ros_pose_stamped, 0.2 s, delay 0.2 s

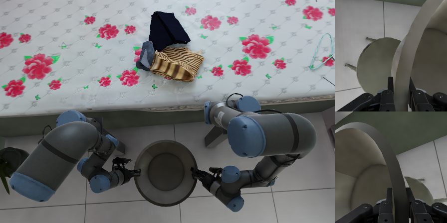R -252 -161 -78, 55 47 -70, -7 -80 -59, 19. L -235 160 -79, 18 -42 -89, -5 -91 41, 18. Camera -288 -22 1106, 32 -1 -95, -8 -100 -1
right_pose: {position: {x: -0.2523, y: -0.1611, z: -0.0777}, orientation: {x: -0.913, y: 0.120, z: -0.261, w: 0.290}}
right_gripper: {position: 0.0193}
left_pose: {position: {x: -0.2350, y: 0.1601, z: -0.0790}, orientation: {x: 0.973, y: -0.005, z: 0.093, w: 0.213}}
left_gripper: {position: 0.0184}

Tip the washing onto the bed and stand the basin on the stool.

right_pose: {position: {x: -0.2517, y: -0.1550, z: -0.1006}, orientation: {x: -0.914, y: 0.110, z: -0.258, w: 0.293}}
right_gripper: {position: 0.0004}
left_pose: {position: {x: -0.2397, y: 0.1670, z: -0.1021}, orientation: {x: 0.973, y: 0.001, z: 0.094, w: 0.212}}
left_gripper: {position: 0.0000}
